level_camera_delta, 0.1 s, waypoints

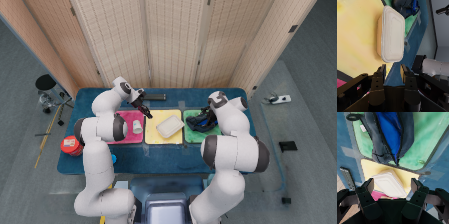R 236 1082 606, -53 84 15, 15 26 -95, 70. L -125 1109 651, 63 63 -46, 44 -77 -46, 30. Camera 1251, 1 85 53, 100 -1 0

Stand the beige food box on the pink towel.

R500499500499499501499 L518518529489490493499
